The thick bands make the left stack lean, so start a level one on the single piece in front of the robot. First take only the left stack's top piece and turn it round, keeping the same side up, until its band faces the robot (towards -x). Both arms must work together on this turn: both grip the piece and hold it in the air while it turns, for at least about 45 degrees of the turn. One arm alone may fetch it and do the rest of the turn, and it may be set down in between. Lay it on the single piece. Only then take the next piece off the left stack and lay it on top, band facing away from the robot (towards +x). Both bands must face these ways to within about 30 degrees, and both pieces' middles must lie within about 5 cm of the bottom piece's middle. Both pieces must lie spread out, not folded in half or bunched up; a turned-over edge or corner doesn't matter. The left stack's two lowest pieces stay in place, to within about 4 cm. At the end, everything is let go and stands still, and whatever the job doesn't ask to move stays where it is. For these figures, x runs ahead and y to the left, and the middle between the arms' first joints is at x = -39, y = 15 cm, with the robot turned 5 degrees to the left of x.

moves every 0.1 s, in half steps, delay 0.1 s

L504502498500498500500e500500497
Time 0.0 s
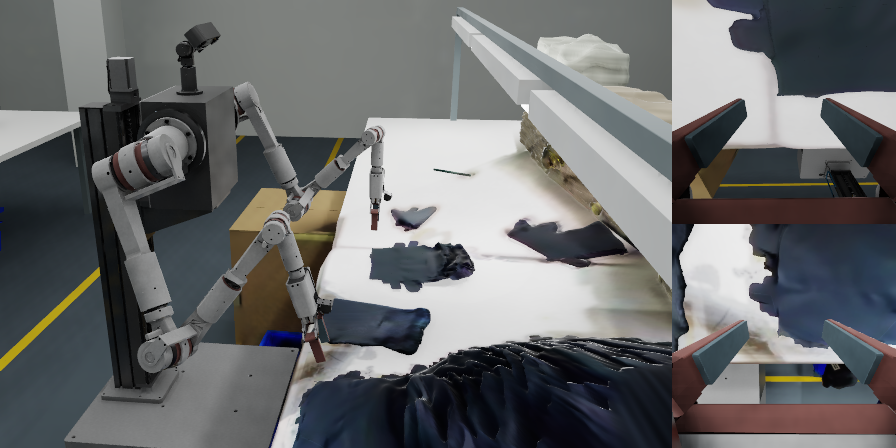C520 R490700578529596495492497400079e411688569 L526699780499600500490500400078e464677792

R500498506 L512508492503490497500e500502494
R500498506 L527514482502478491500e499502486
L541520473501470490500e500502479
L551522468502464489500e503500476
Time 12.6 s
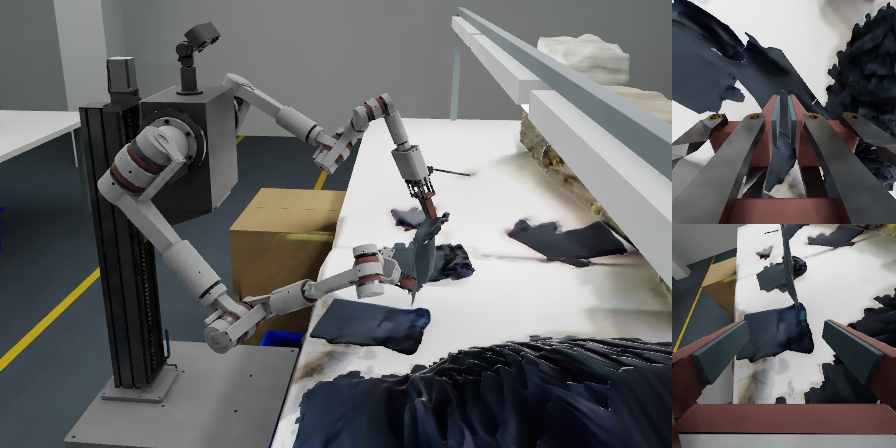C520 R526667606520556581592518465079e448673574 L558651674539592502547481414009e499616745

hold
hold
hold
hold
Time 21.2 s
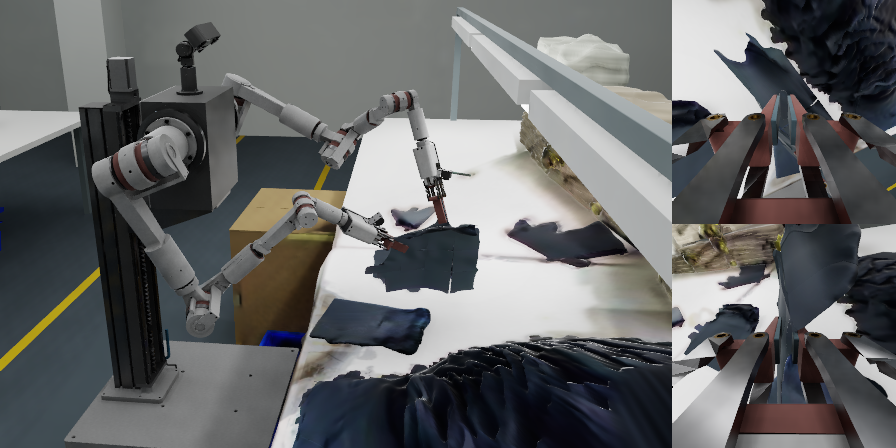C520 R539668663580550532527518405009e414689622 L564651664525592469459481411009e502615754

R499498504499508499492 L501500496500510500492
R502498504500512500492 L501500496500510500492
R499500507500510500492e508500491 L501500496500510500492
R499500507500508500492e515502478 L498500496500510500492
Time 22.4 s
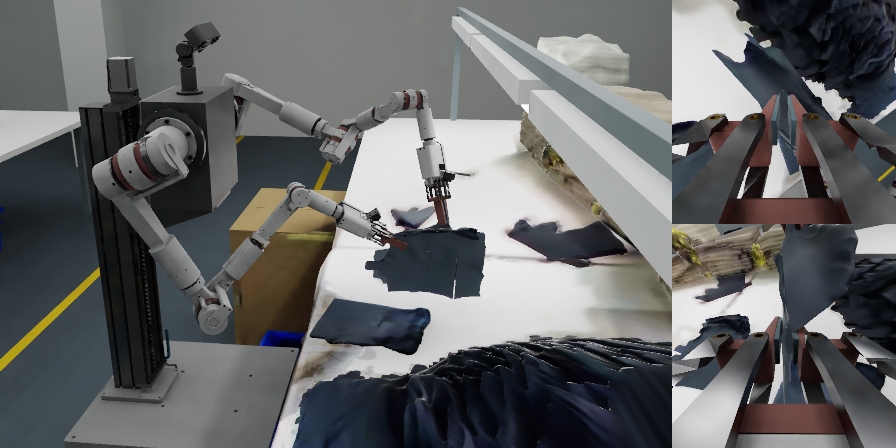C520 R540668666585550514506518402009e418689620 L564651661517592465441481422009e503612753

R502496504499508499492 L500500497500510500492
hold
R499500504e515498487
Re515500484
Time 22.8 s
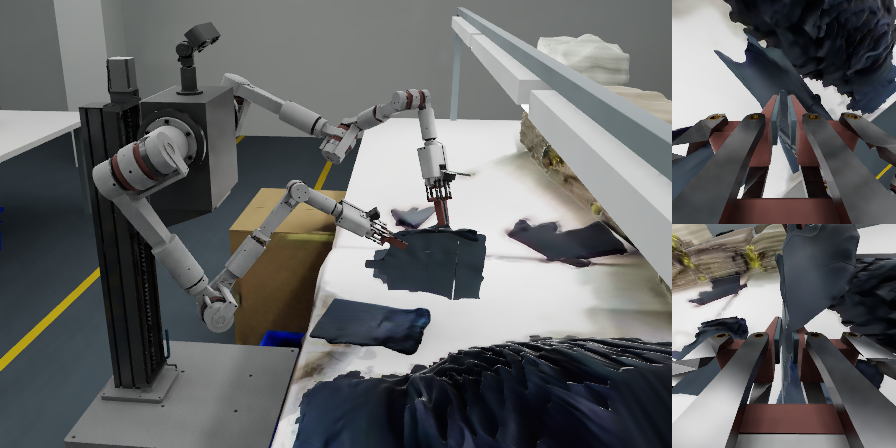C520 R540668666586550511502517402009e420688619 L564651660516592464438481424009e503611753

hold
hold
R500500500500500500540
R500500500500500500540
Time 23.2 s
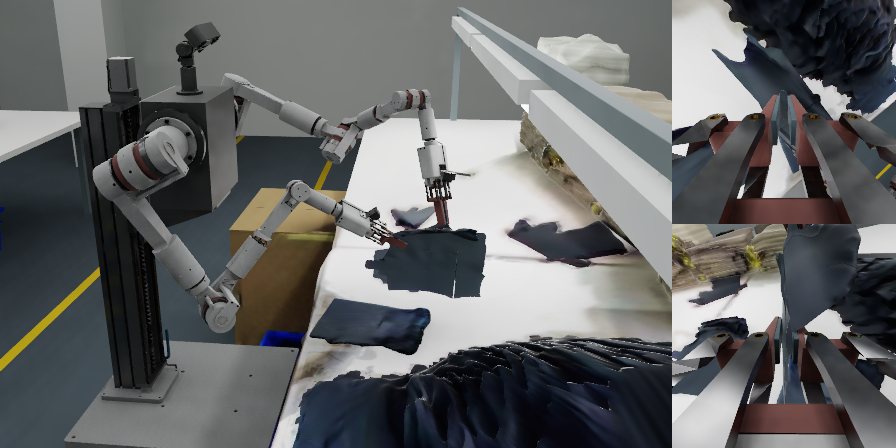C520 R540668666586550511503517401026e421688618 L564651660516592464438481424009e503611753

R500500500500500500540
R500500500500500500540
R500500500500500500527
R500500500500500500514
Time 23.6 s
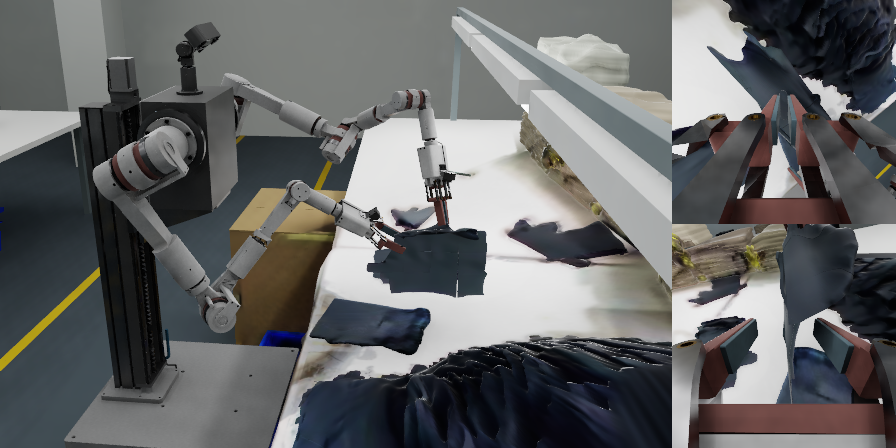C520 R540668666586550511502517401076e421688618 L564651660516592464438481424009e503611753

hold
hold
hold
hold
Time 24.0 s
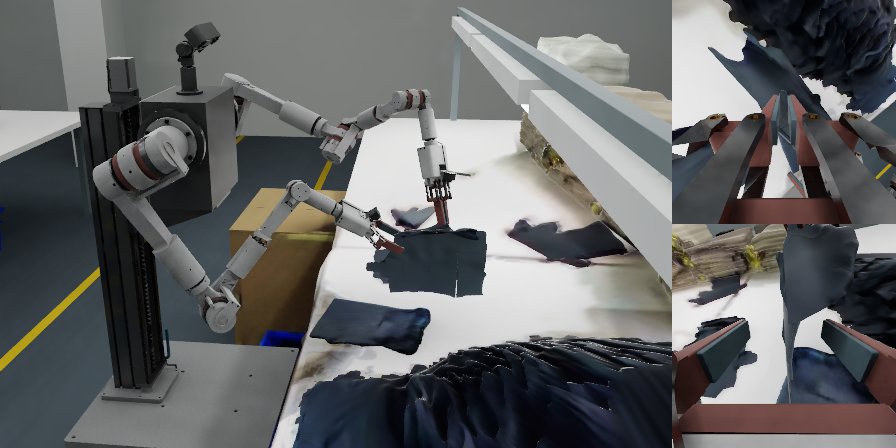C520 R540668666586550511502517401077e421688618 L564651660516592464438481424009e503611753

R497498500
R496496502
R479486500
R462474498e511500485
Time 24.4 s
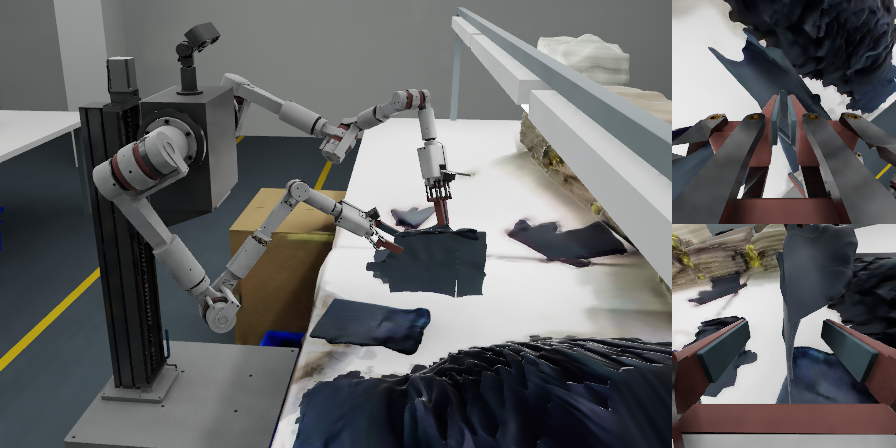C520 R536666666586550510502517401077e421688617 L564651660516592464438481424009e503611753

R443462500e514498488
R432450498
R429450501
R431452502
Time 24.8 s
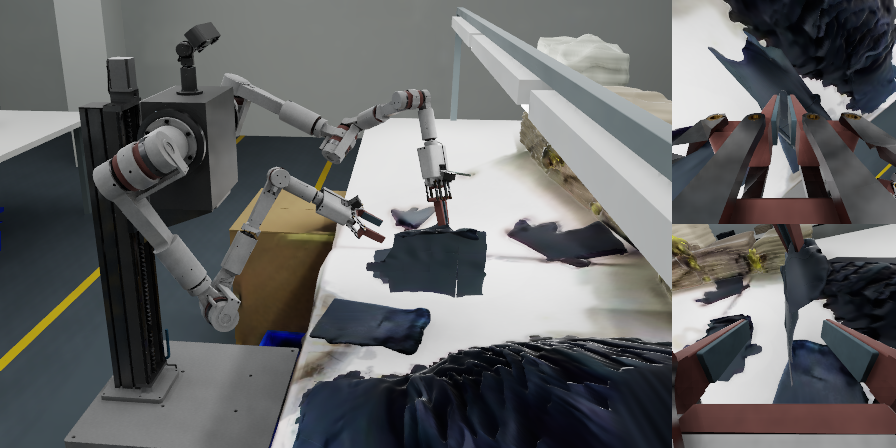C520 R522656665586550510502517401077e422688618 L564651660516592464438481424009e503611753

R462472500e516494501
R493492502e518496489
R503498497
hold
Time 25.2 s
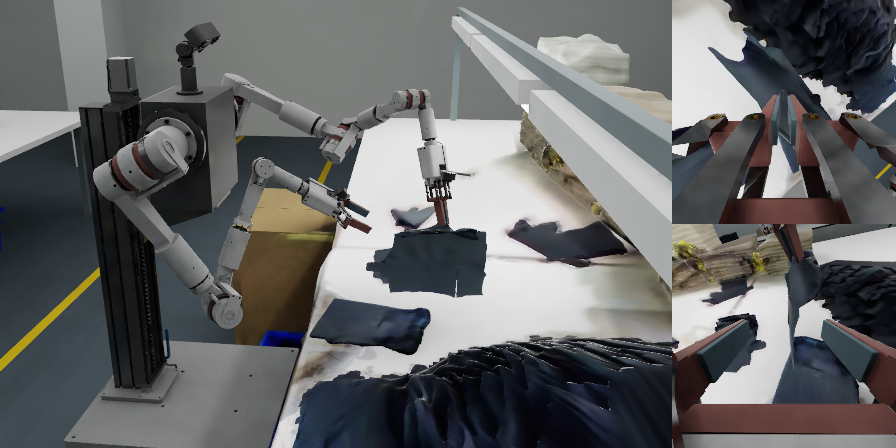C520 R519654666586550511503517401077e423687619 L564651660516592464438481424009e503611753

hold
hold
hold
hold
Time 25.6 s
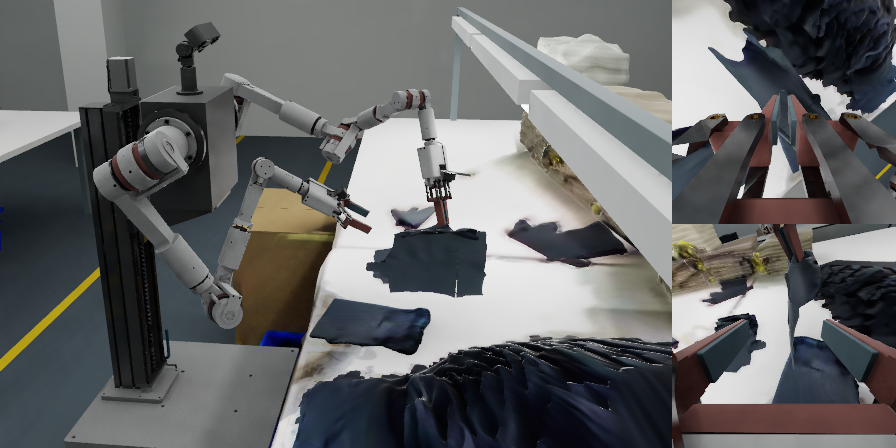C520 R519654666586550511503517401077e423687619 L564651660516592464438481424009e503611753

hold
hold
hold
hold
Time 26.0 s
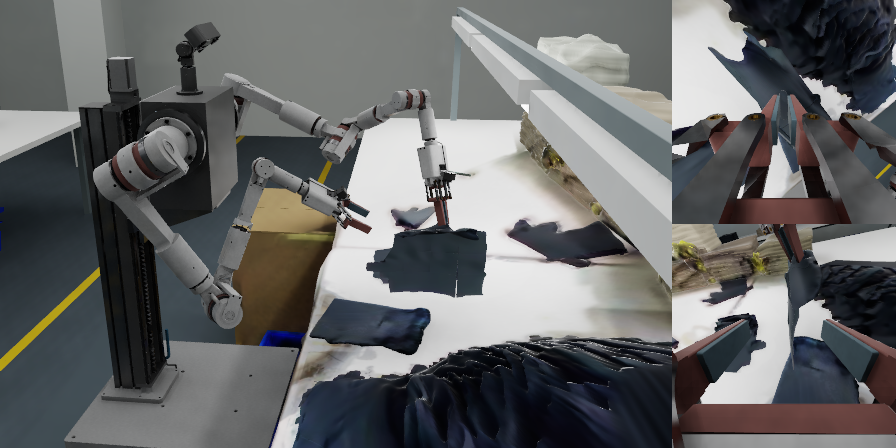C520 R519654666586550511503517401077e423687619 L564651660516592464438481424009e503611753

hold
hold
hold
hold
